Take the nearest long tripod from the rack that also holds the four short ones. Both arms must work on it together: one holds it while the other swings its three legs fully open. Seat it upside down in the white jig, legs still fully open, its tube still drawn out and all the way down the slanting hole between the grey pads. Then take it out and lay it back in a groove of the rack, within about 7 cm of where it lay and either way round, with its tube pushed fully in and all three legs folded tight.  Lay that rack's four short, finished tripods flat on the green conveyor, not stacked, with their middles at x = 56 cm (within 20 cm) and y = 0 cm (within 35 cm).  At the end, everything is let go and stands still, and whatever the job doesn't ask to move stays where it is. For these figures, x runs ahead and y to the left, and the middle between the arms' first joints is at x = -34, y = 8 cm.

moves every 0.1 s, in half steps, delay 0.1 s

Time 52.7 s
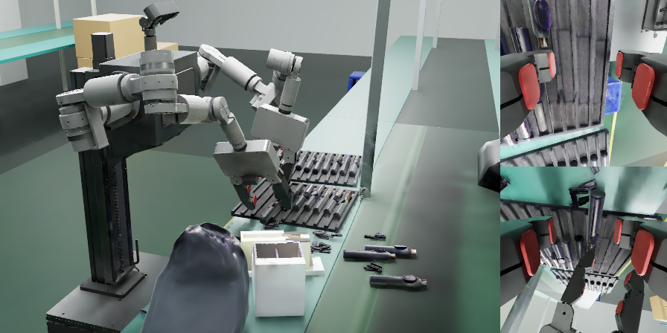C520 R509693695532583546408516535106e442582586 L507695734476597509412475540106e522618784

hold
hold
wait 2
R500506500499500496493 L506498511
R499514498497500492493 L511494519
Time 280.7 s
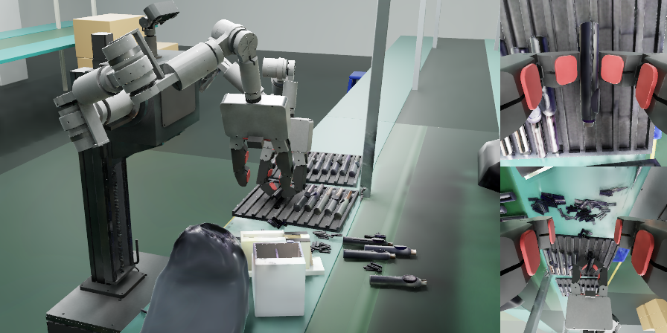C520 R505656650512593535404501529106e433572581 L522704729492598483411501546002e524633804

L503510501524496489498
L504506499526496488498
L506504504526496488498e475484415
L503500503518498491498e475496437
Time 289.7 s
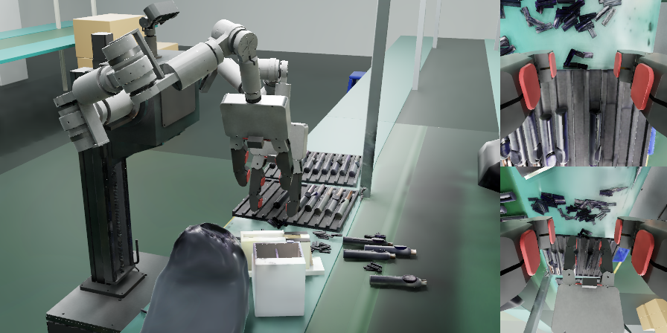C520 R505656650512593535404501529106e433572581 L514698692493598482409501540105e515620773

L499504496
L501504497498500501500
hold
hold
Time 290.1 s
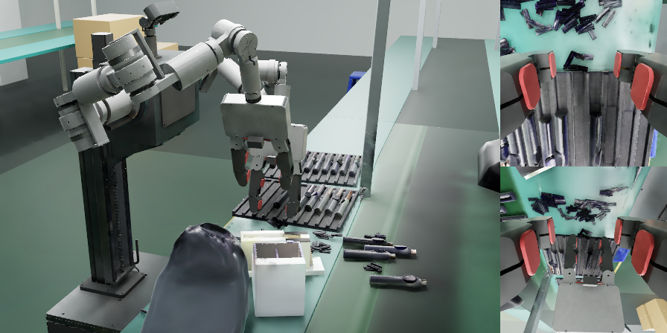C520 R505656650512593535404501529106e433572581 L514699692493598480408501540105e515622774

hold
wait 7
L498510494
L497518491
L498524494
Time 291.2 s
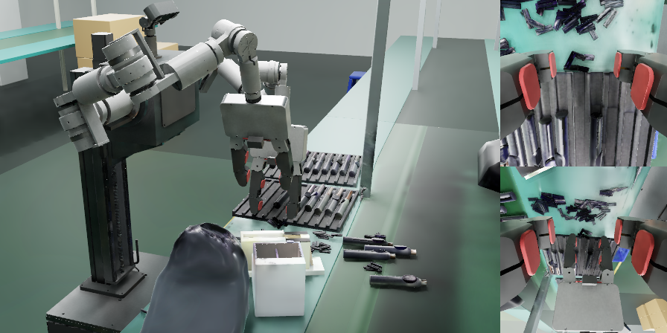C520 R505656650512593535404501529106e433572581 L514700691493598480408502540106e515623774

L497526499
L496522501
L494518502
L491510505
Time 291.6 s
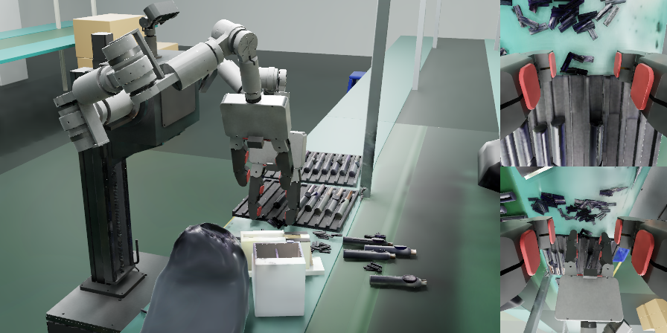C520 R505656650512593535404501529106e433572581 L513705691493598480409501540105e514625774

L485504506
L483500506
L483500506
L483502506
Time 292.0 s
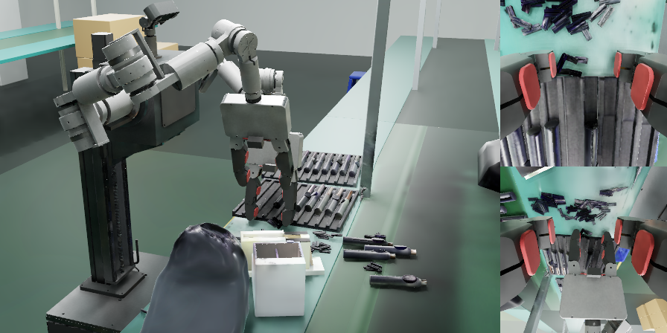C520 R505656650512593535404501529106e433572581 L510706691493598480409502540105e514627775

L482502504
L489500504
L492500503
L500492500
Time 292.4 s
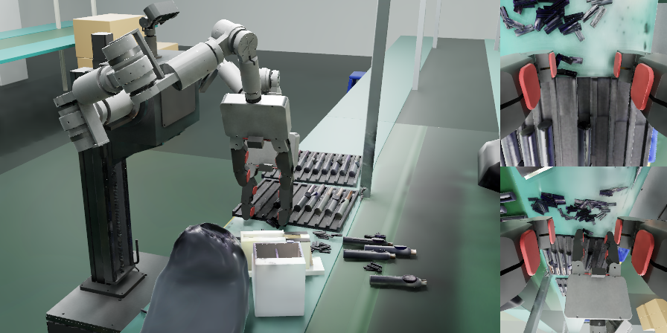C520 R505656650512593535404501529106e433572581 L507706692493598480409502540106e514628775

L508484499
L508476499
L504472500
L504472500
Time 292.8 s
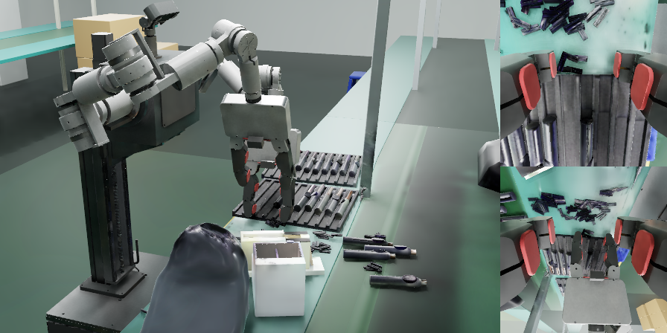C520 R505656650512593535404501529106e433572581 L509703692493598480408502540106e514627775

L504472500
L503472501
L501472502
L501472502
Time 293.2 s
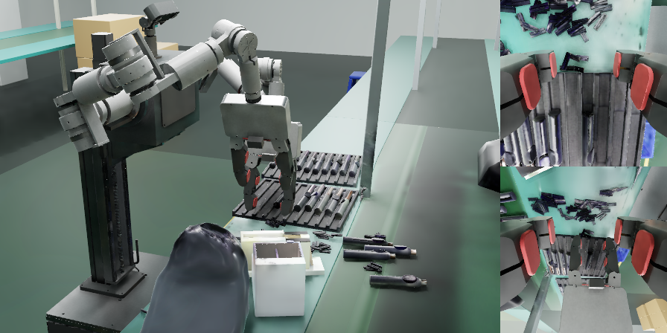C520 R505656650512593535404501529106e433572581 L510696693493598480408502540105e515623774

L500472500
L501470502
L501478502
L501480502
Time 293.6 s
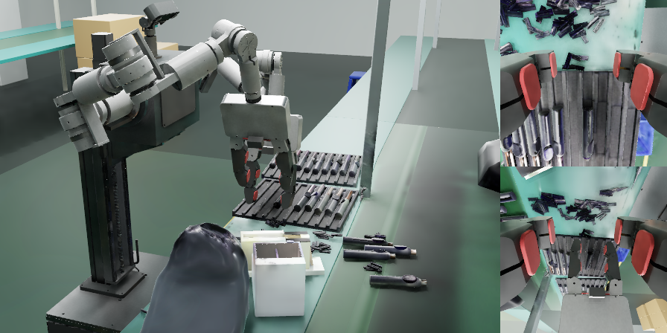C520 R505656650512593535404501529106e433572581 L510691693493598480409502540105e515619773

L501474502
L501470502
L501474502
L501488502
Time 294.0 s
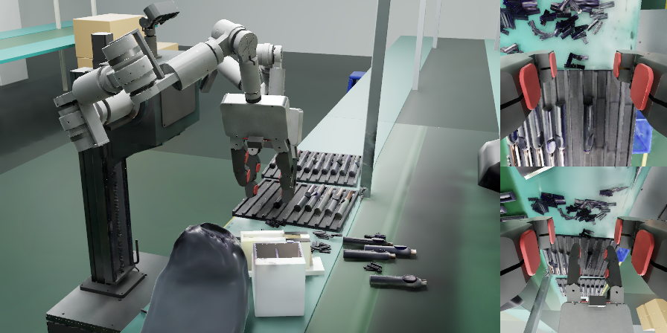C520 R505656650512593535404501529106e433572581 L510686693493598480409502540105e515615772

hold
hold
hold
hold
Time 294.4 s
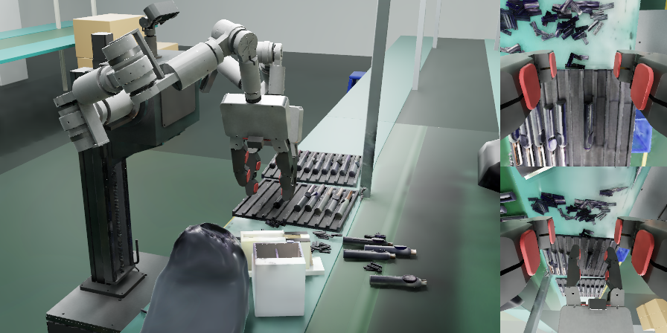C520 R505656650512593535404501529106e433572581 L510684693493598480409502540106e515614772

hold
hold
hold
hold
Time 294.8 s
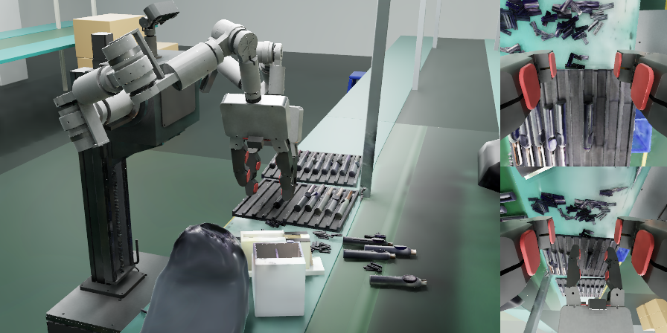C520 R505656650512593535404501529106e433572581 L510684693493598480409502540106e515614772

hold
hold
hold
hold
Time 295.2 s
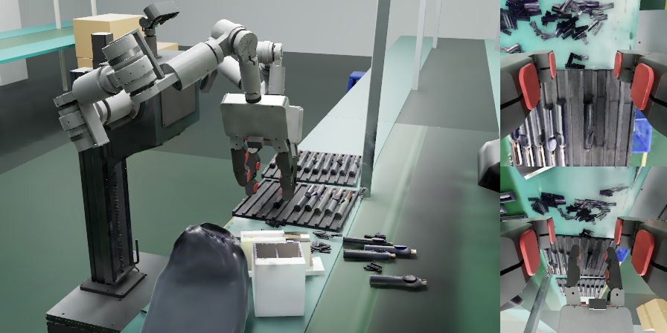C520 R505656650512593535404501529106e433572581 L510685693493598480408502540105e515614772

hold
hold
hold
hold
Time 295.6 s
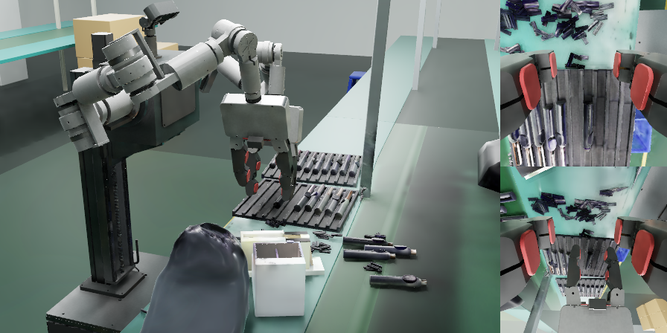C520 R505656650512593535404501529106e433572581 L510685693493598480408502540105e515614772

done
